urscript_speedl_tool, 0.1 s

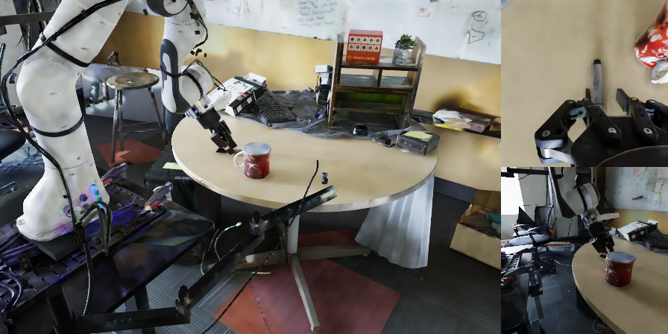R -66 631 1257, 57 82 -8, -13 -1 -99, 48. Camera 656, 0 49 87, 100 0 0

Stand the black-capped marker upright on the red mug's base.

speedl(in_tool([0.000, 0.000, 0.000, 0.00, 0.00, 0.00]), a=5)
rq_move(115)
